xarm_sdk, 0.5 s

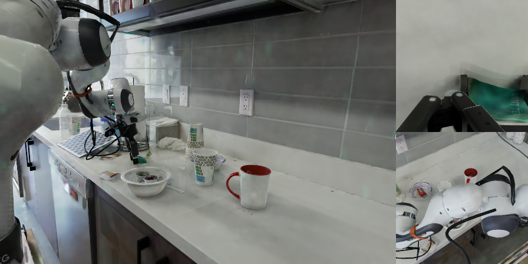R 523 590 10, 17 -4 -99, 25 97 0, 56. Camera 29 -424 366, 63 75 -20, 77 -63 3
arm.set_servo_cartesian([523.0, 590.0, 10.0, -180.0, 9.9, 165.5])
arm.set_gripper_position(538)

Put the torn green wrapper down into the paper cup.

arm.set_servo_cartesian([530.4, 561.3, 68.5, -170.7, 7.3, 174.3])
arm.set_gripper_position(158)
